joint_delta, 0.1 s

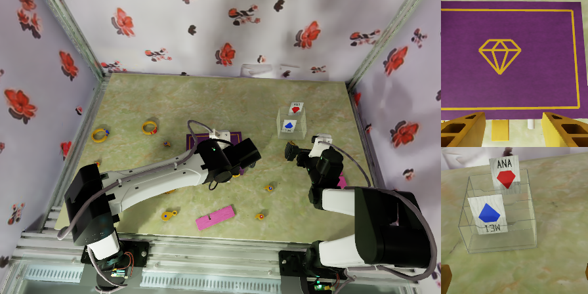R joints -2 91 20 49 -4 3, 381 -310 73, 92 3 -39, 0 -100 -8, 101. L joints -60 106 88 -54 -28 -61, 276 -6 129, 53 3 -85, 11 -99 3, 44. Camera -21 -15 784, 47 2 -88, 6 -100 1

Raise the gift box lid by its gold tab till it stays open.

L492474483471493488501
